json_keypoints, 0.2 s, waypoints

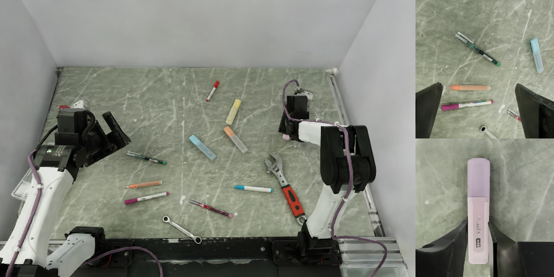R 439 -318 18, 67 -22 -71, -30 -95 0, 23. L 264 257 184, 68 -13 -72, 28 -86 42, 89. Camera -180 15 950, 52 -3 -85, -2 -100 3
{"right": {"points": [358.3, -292.1, 103.9, 445.1, -297.5, 18.4, 431.9, -338.7, 18.6]}, "left": {"points": [181.6, 272.4, 270.6, 278.7, 209.8, 207.4, 248.4, 303.4, 161.4]}}

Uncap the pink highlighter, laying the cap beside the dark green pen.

{"right": {"points": [364.4, -292.5, 136.4, 447.0, -307.3, 50.1, 441.2, -326.4, 50.1]}, "left": {"points": [192.0, 267.1, 263.1, 285.3, 211.9, 198.8, 264.9, 276.3, 160.6]}}
